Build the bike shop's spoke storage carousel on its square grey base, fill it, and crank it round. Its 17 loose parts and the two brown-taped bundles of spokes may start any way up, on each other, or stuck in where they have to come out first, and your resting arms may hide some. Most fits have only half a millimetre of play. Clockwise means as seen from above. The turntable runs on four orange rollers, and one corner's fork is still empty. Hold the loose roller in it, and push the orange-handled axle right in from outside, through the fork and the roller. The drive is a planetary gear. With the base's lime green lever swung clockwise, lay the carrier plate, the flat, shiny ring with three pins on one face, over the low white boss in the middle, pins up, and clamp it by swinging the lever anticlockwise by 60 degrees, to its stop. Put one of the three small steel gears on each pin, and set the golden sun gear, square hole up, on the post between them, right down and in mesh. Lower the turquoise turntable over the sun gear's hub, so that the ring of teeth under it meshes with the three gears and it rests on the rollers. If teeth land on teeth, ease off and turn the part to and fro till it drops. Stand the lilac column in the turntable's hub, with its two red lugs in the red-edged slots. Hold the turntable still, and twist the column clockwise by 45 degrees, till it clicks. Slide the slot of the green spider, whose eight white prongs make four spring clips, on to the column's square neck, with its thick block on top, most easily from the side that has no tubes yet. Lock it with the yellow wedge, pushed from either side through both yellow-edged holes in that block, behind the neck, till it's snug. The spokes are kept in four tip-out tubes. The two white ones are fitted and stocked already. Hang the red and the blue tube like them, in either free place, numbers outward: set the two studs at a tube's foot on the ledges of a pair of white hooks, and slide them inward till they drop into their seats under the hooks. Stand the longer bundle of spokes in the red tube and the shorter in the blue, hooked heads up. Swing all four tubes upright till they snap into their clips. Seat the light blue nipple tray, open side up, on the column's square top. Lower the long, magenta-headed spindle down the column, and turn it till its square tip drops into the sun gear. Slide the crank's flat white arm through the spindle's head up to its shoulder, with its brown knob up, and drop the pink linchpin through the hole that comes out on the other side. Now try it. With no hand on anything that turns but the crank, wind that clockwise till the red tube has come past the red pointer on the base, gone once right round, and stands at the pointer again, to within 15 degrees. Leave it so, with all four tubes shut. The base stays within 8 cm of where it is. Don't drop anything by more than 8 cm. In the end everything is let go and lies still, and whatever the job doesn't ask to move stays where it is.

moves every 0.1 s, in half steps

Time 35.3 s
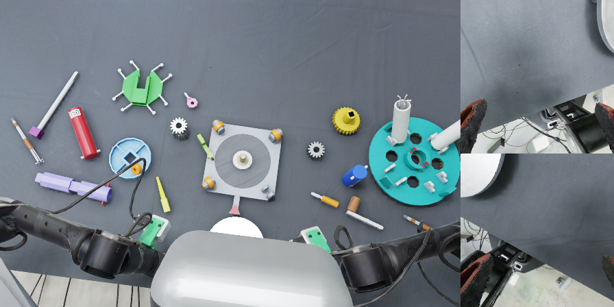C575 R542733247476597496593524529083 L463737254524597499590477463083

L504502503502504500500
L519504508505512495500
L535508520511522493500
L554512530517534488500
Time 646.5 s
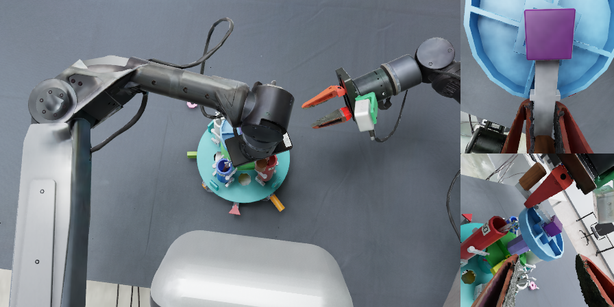C575 R538686321410525465458426553041 L513695303499600503595500532014

L494498513
L495498511
L495500511
L495500511
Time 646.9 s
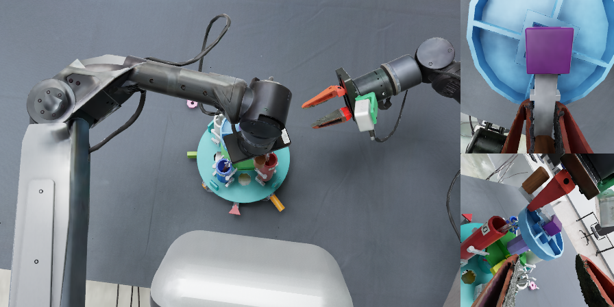C575 R538686321410525465458426553041 L513695305499600503595500532014

L495500513
L495498513
L494498517500500500490
L494500519
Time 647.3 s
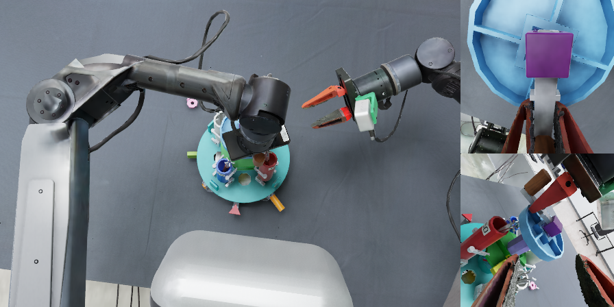C575 R538686321410525465458426553041 L512695305499600502595500530014

L494500519
L494500519
L494498519
L492498519
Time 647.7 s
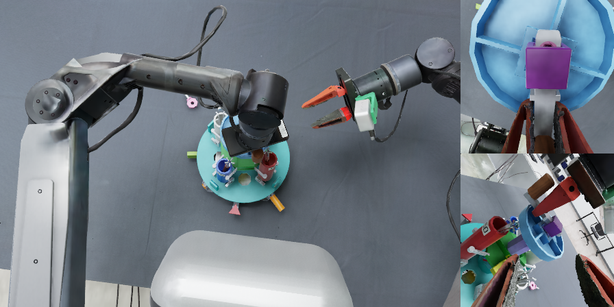C575 R538686321410525465458426553041 L512695307499600502595500530014

L494498517
L494498515504496500490
L494496517504496500490
L492496515504496500490
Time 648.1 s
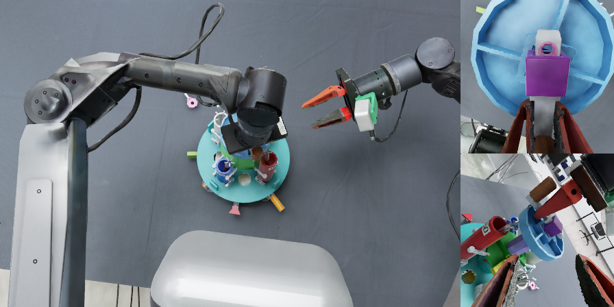C575 R538686321410525465458426553041 L511695308499600503595500531014

L494498515
L494498513
L497498508
L498500504
L498500502502500500490
hold
L498500504
L498500504
L498500504
L498498504
L498500504
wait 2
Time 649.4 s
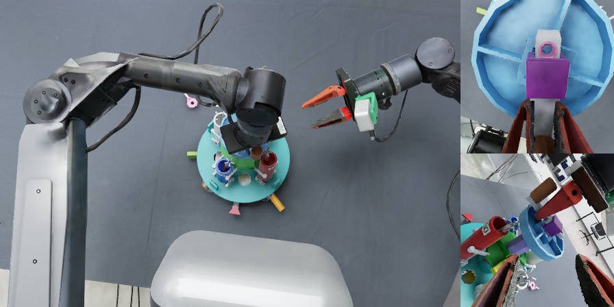C575 R538686321410525465458426553041 L511695309499600503595500532014

hold
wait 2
L500500502500500500521
L500500502500500500521
L500500498498500500517
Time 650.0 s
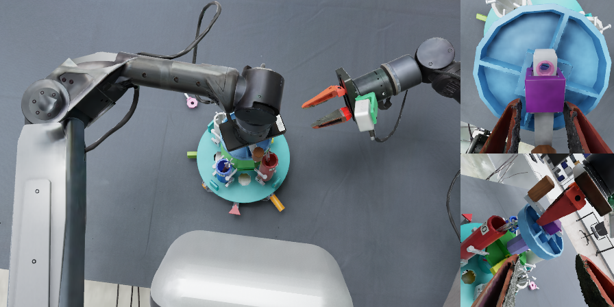C575 R538686321410525465458426553041 L511695310499600506595499532032

L503500490
L503500492
L503500492
L503500496
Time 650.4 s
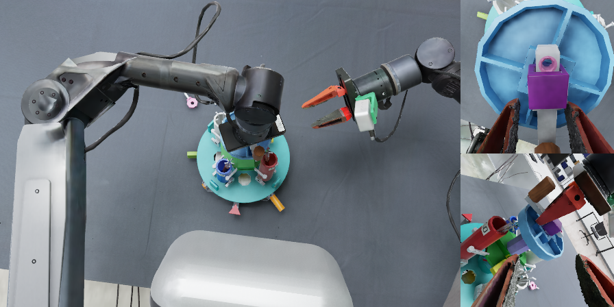C575 R538686321410525465458426553041 L511695310499600505595499532034

hold
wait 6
L498458500500500500510
L498414500500500500510
L492400519506498497506
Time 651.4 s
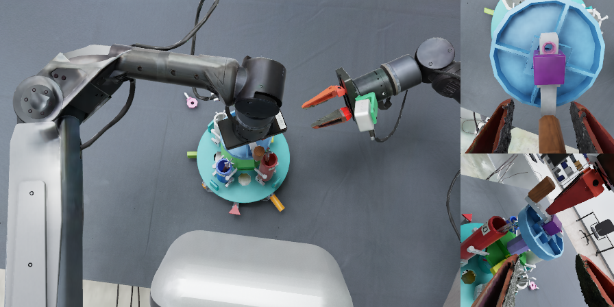C575 R538686321410525465458426553041 L510686309499600503595500531043

L486414532505498495500
L469418544503498492500
L455408560505496489500
L448396571506494487500
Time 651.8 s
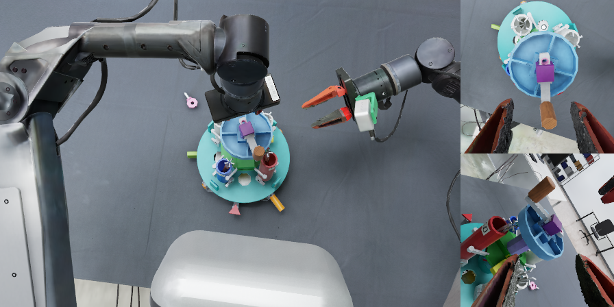C575 R538686321410525465458426553041 L507673315503600504596496529043

L448396569506494487500
L450398567505494487500
L447398565505496489500
L456418554505496491500
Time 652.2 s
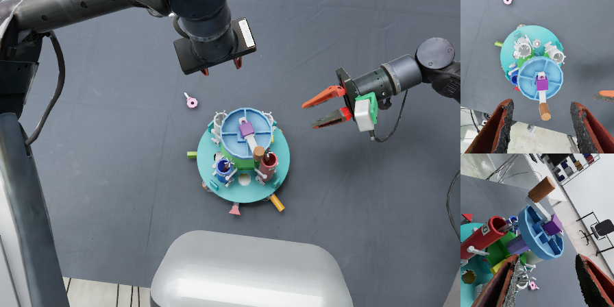C575 R538686321410525465458426553041 L497651328511599507595487529043

L467436540503494494500
L482468520
L491488507
L496498500
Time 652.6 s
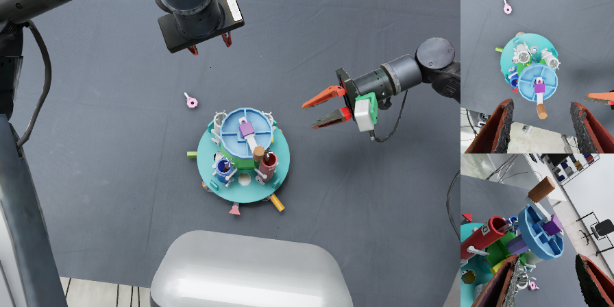C575 R538686321410525465458426553041 L494645332513599509594485531043

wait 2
L496500500
hold
L498500500
L498502502500504500500
L499506506500508500500
L499510508500510500500
L499516510500512500500
